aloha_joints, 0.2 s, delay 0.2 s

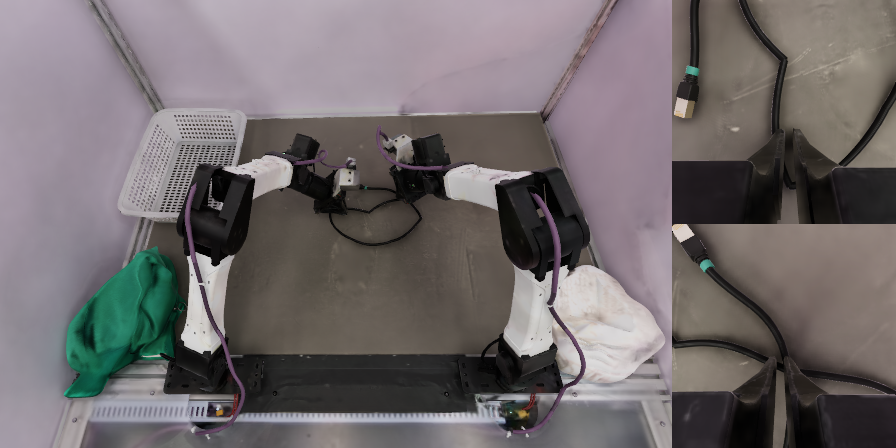R joints 20 116 72 -6 -10 -11, 446 -119 29, 52 38 -76, 57 -82 -2, 6. L joints -22 130 89 -28 49 62, 407 27 20, -5 -79 -61, -100 7 0, 6. Camera -112 20 855, 49 3 -87, 0 -100 -3
[-0.385, 2.264, 1.562, -0.480, 0.850, 1.089, 0.07, 0.343, 2.024, 1.255, -0.101, -0.177, -0.196, 0.07]

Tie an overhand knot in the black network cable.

[-0.384, 2.260, 1.584, -0.535, 0.901, 1.112, 0.00, 0.336, 1.979, 1.241, -0.071, -0.180, -0.197, 0.00]
